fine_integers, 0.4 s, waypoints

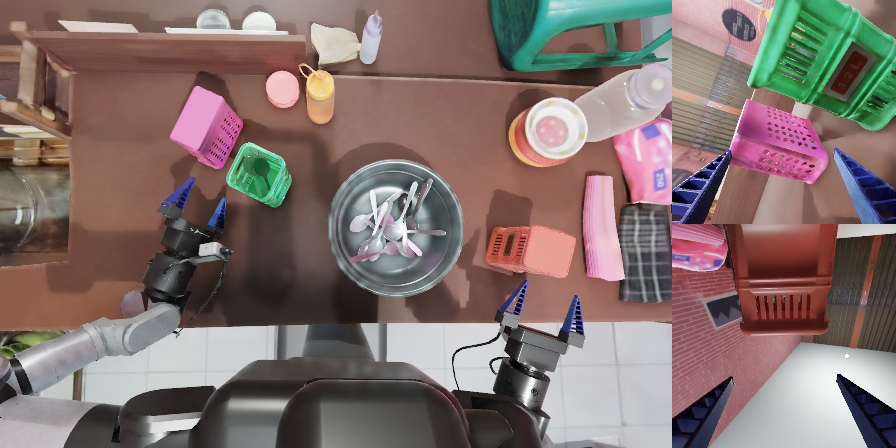R 178 -430 199, 96 -27 4, 27 96 0, 103. L 374 281 115, 92 -37 -13, -27 -36 -89, 103. Camera 266 13 863, 6 -2 -100, 2 -100 2
17848,-43041,19936,2086,15237,-2154,10272,37364,28147,11491,-15008,14100,-16821,10255

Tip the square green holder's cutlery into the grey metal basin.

17845,-43047,19932,2085,15240,-2147,10338,34091,22985,7089,-22274,8778,-20884,10340
